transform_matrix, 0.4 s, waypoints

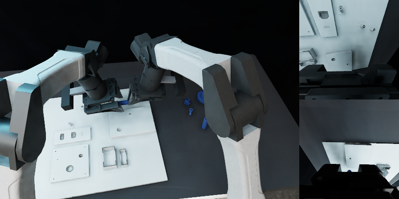R 404 -15 100, 15 20 -97, -99 1 -15, 12. L 406 15 92, 16 -20 -97, 99 0 16, 50. Camera -115 0 707, 64 -10 -76, -15 -99 0
right matrix: 0.017 -0.988 0.151 0.404 -0.981 0.013 0.196 -0.015 -0.196 -0.152 -0.969 0.100; gripper: 0.012
left matrix: 0.034 0.987 0.159 0.406 0.979 -0.001 -0.204 0.015 -0.201 0.163 -0.966 0.092; gripper: 0.050

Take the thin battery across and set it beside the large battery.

right matrix: 0.019 -0.990 0.141 0.402 -0.980 0.010 0.199 -0.015 -0.199 -0.142 -0.970 0.097; gripper: 0.000
left matrix: 0.026 0.988 0.150 0.402 0.979 0.005 -0.206 0.015 -0.204 0.152 -0.967 0.098; gripper: 0.049
